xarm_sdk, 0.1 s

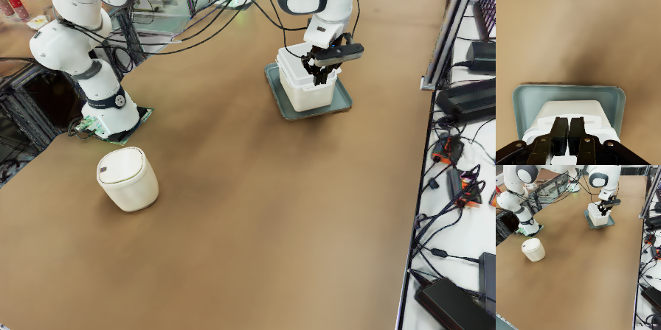R 669 236 150, -14 16 -98, -80 -59 1, 1. Camera 879 -584 743, -35 56 -75, 90 41 -12
arm.set_servo_cartesian([668.8, 236.0, 149.8, 179.3, 12.3, -53.7])
arm.set_gripper_position(13)

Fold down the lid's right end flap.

arm.set_servo_cartesian([670.0, 237.6, 125.4, 179.6, 12.0, -53.7])
